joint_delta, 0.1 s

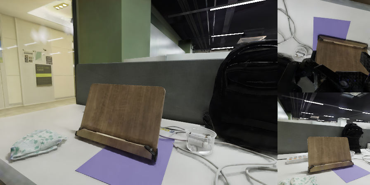R joints -5 -55 -17 -148 -9 108 -25, 307 -135 453, 23 1 -97, -16 99 -3, 88. Camera 85 -328 298, 88 45 -12, 46 -89 2

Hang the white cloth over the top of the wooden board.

R508476533451516525534500
